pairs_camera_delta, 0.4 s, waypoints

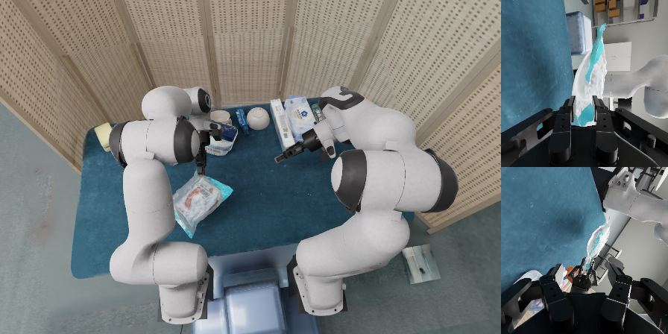R 108 -34 1066, -84 46 28, -23 17 -96, 63. L -192 19 1132, 4 99 -13, -3 -13 -99, 24. Camera 1173, 0 -46 -89

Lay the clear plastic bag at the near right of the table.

R: position x=-40 y=+2 z=+27 rotation rx=-12.2 ry=-7.4 rz=+17.4 grip=-1 | L: position x=+30 y=-25 z=-15 rotation rx=+0.8 ry=-7.2 rz=-21.4 grip=-24
